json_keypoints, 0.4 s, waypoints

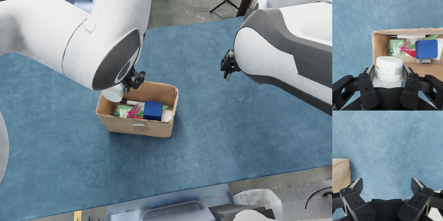R 408 -264 262, -1 -1 -100, -31 -95 1, 85. L 454 82 247, 7 23 -97, -30 -92 -24, 49. Camera 148 3 758, 38 -8 -92, -17 -98 1
{"right": {"points": [409.2, -263.4, 382.1, 424.4, -214.4, 261.7, 392.0, -314.0, 262.6]}, "left": {"points": [445.4, 54.5, 363.4, 444.0, 50.6, 238.6, 464.8, 114.2, 255.4]}}

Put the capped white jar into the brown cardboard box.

{"right": {"points": [406.5, -263.3, 382.8, 421.9, -213.6, 262.7, 389.5, -313.1, 262.9]}, "left": {"points": [443.3, 52.3, 363.4, 448.0, 66.9, 243.5, 456.9, 93.6, 250.6]}}
